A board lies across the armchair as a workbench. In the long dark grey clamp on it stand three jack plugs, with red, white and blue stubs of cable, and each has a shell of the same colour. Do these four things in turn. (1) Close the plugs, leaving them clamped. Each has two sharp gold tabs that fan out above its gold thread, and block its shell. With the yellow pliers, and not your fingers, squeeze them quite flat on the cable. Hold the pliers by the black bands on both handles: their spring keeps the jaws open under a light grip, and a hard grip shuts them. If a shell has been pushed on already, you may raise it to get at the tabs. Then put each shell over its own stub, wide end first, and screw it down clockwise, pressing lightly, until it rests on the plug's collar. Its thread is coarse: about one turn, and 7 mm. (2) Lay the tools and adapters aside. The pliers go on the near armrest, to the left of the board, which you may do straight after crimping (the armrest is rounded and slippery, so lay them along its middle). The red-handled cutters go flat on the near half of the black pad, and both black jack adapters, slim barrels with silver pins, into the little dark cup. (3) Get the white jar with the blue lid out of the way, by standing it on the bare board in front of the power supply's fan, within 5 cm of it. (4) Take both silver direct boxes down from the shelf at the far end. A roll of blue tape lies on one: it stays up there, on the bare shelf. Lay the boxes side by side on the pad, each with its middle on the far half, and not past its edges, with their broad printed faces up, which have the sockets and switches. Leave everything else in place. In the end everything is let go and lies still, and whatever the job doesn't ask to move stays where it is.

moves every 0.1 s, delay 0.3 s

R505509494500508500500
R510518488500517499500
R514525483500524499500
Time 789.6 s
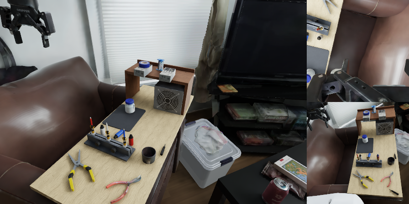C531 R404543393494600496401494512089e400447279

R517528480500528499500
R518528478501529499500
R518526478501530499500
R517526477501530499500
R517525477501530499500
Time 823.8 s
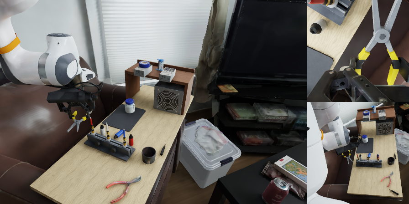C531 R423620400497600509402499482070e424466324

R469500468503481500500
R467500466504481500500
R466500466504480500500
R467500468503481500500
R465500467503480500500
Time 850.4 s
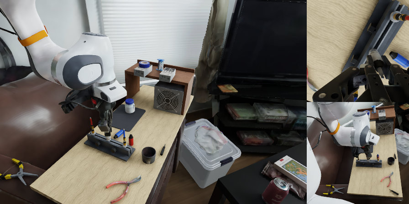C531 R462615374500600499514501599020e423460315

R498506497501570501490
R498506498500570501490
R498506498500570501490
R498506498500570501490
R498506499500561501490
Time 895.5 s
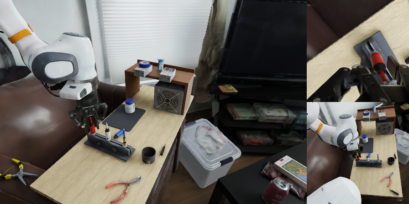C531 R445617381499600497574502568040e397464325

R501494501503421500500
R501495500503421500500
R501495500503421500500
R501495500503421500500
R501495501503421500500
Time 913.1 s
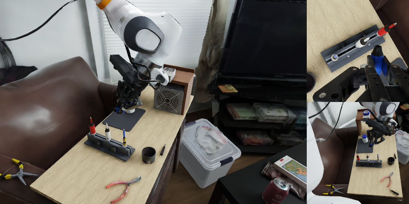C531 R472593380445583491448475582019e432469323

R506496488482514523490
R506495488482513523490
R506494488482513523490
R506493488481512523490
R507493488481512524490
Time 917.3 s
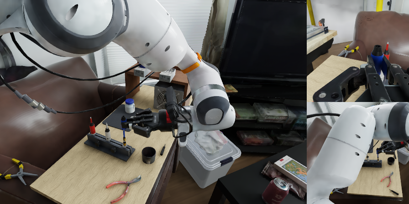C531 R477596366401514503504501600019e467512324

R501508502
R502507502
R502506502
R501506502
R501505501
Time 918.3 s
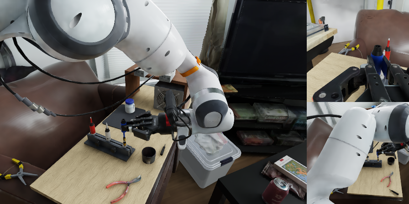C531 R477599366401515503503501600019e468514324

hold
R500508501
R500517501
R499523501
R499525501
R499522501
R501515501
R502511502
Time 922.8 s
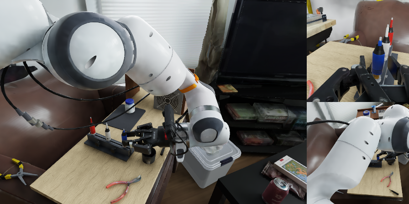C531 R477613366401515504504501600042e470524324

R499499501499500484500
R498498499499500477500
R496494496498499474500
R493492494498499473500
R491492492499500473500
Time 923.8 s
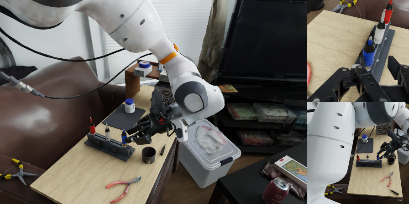C531 R480614370419559502503501600042e453496331

R491494487499501474500
R491494487499501474500
R492494487499502474500
R492494487498502473500
R493494487498503473500
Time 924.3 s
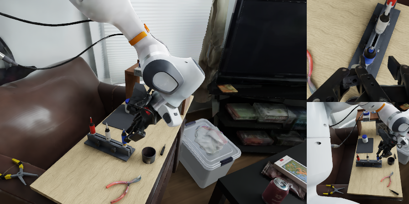C531 R480614369445583502502500600042e436478331

R493493488498503474500
R494493488498503474500
R495494488499503474500
R496494488499503474500
R496495488500495482500
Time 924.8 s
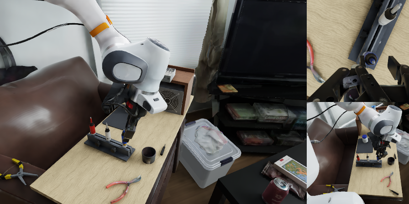C531 R480614369478597500502500600042e421468327

R497496488500488491500
R500496488500476497500
R504496489500465499500
R504496491500451500500
R502497492501441501500
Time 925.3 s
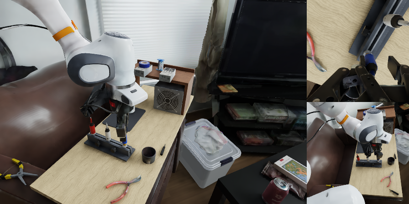C531 R478613368500600499490501600042e412463324

R502498493501435501500e523491481
R502497493501432501500
R502497492501430501500
R501497493501430501500
R501497493500429501500
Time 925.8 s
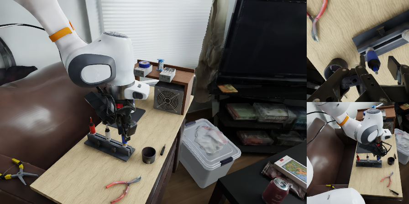C531 R478613368501600499426501567042e417462321

R501498493500429501500
R501498493500440501500
R501499492501450501500
R501499492501469500500
R501499492501483500500
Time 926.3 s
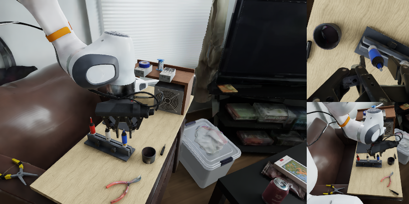C531 R478612368500600499401500483042e422460317

R501499492500492500500
R501499493500496500500
R501499492
R502500492
R502500493
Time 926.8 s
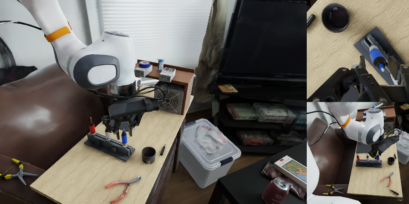C531 R478612368501600500409500458042e424460315

R501499495
R500499498
hold
hold
hold
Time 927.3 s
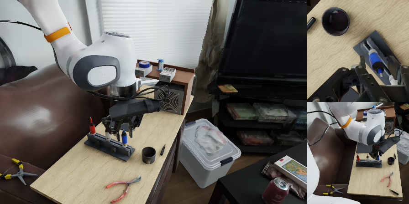C531 R479612366500600500410500457042e424460314

hold
hold
R501501500500501500460
R501501500500501500460
R501501500500501500460
R501501500500501500469
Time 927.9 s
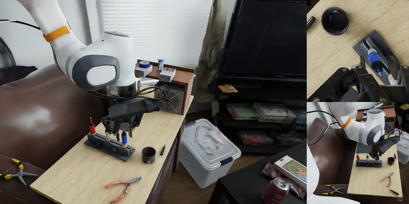C531 R478612366500600500410500457040e424459314

R500501500500501500479
R500501500500501500480
R500501500500501500480
R500501500500501500480
hold
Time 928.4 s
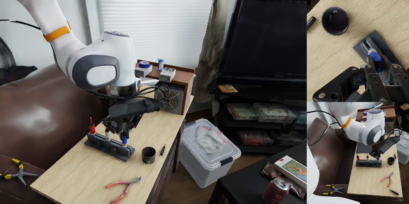C531 R478612366500600500410500457020e424459314

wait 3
R500504500
R500507501
R499510501
R499512501
R499511501
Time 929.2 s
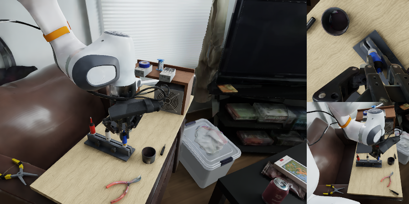C531 R478612366501600500410501457020e424459314

R499509501
R499509501499507501490
R499509501499515501490
R499509501499530501490
R499509501499541500490
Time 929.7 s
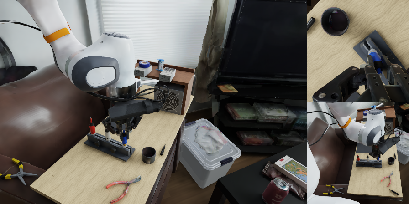C531 R478613366501600500409501459020e424460315

R499509501499555500490
R499508501498565500490
R500508501498572500490
R500507501498575500490
R500507501498577501490
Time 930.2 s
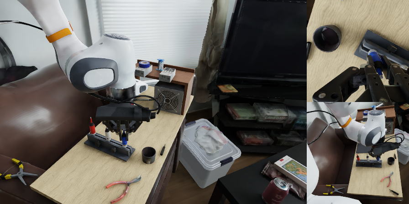C531 R478613366500600502401500513020e422460316

R500506501498577501490
R501506501498577502490
R501505501498578502490
R501505501498578502490
R501505500498578502490e483511518
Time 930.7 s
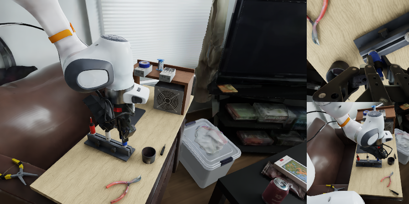C531 R478614366501600502457499590020e417462321

R501505500498578502490e483512518
R501505500498578502490
R501505500498578503490
R501505499498578503490
R500505499498578503490
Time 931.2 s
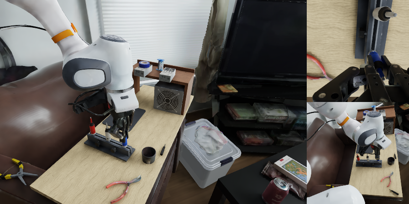C531 R478614367501600502555497583020e411464325

R500505499498577502490
R500505499498577502490
R500505499498578502490
R499505499498567503490
R499505499498555503490
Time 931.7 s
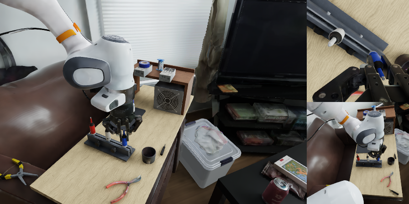C531 R478615367501600503600499497020e404467329

R499505499498535502490
R499504499498519502490
R498504499498509502490e496507507
R498504499498504502490
R498504499498502502490
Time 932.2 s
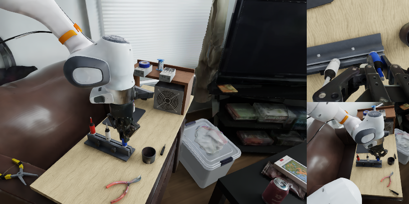C531 R478615367502600502578500437019e399470332

R498504499498501502490
R498504499
R498504499
R498504499
R498504499
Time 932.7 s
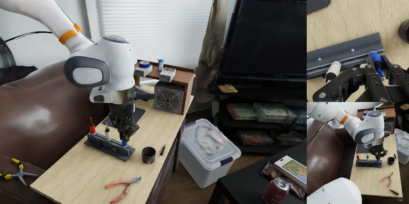C531 R478615367502600502575500434020e399471332

R498504499
R498504499
R498504499
R498504499498499502520
R498504499498499502520
R498504499498499502520
R498502501499499502514
R498498506500499501505
R498496509
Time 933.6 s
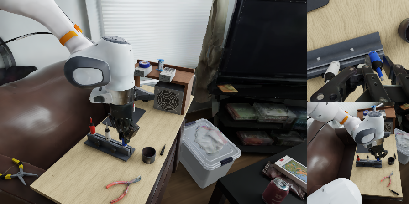C531 R478616365501600500575499434035e399471333

R498495508
R498495504
R498496501
R498498500
R497498500
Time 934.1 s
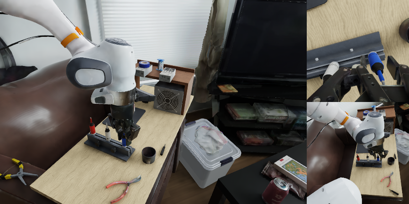C531 R479617367501600499576499435040e398473335

R497499499
R498497499501493501500
R499496499501485501500
R499496499501470501500
R500497498500459501500
R500498497500444501500
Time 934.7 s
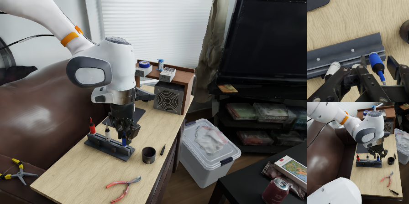C531 R478616367501600500578499438040e398472334

R501499497501434500500
R502499498501427500500
R502498498502424500500
R502498499502423500500
R502498499502422500500
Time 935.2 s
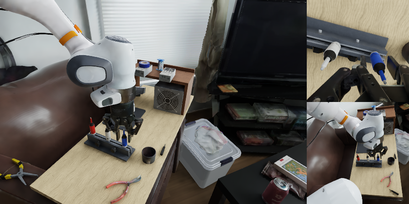C531 R478616367500600498600500500040e402470332

R502497499502422500500
R501497499502422500500
R501498499502421500500
R501498498502421500500
R501498498502421500500
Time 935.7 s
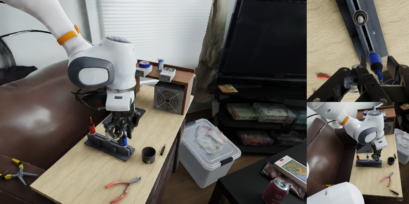C531 R478616367499600498556502583040e410466328

R501498498502421499500
R501498498502421499500
R501499498502421499500e525491480
R501499498502422499500e524492481
R501499498502422499500
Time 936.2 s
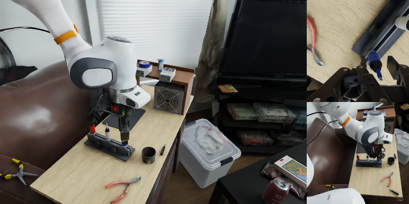C531 R478615367499600498461501592040e417464323

R502498498502422499500
R501499499502421499500
R500499500502432499500
R500500500502443499500
R500500500502463499500
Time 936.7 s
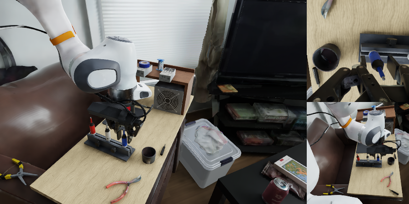C531 R478615367499600498402499519040e424462318

R500500500502478499500
R500500500502488498500
R500500500502492498500
R500500500502494498480
R500500500502495498480
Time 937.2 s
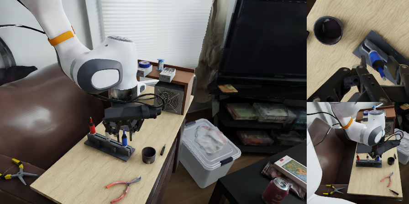C531 R478615367499600498403498474040e427461316

R501500499501497499482
R501500499501498499492
hold
hold
hold
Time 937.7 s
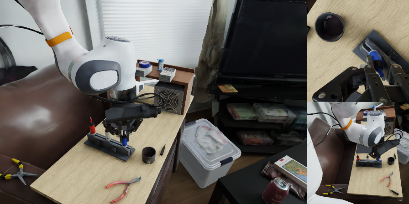C531 R478615367500600500405500470020e427461315

hold
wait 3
R501500500500509500500
R501500500500516500500
R501500500500531500500
R501500500500543500500
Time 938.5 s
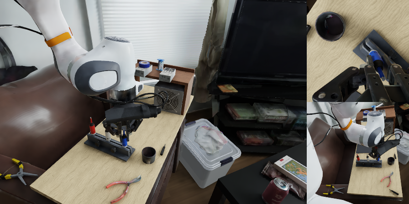C531 R478615367500600500405500470020e427461315

R501501500500555500500
R501501500500563500500
R501501501500567500500
R501501501500569500500
R500501501499570501500
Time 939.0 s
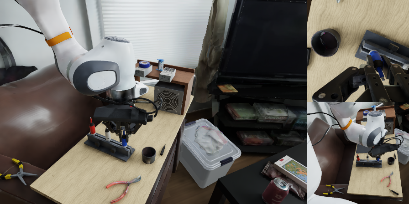C531 R479615367500600500402500520020e425461316

R500501501499571501500
R500501501499571501500
R501502502500572501500
R501503502500572501500
R501505502499571502500
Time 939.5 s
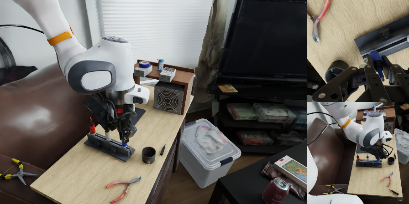C531 R478615366501600501452500587020e420462319

R500506502499571502500
R501507502498570502500
R501507502498570502500
R501508503498570502500
R500508503498571502500
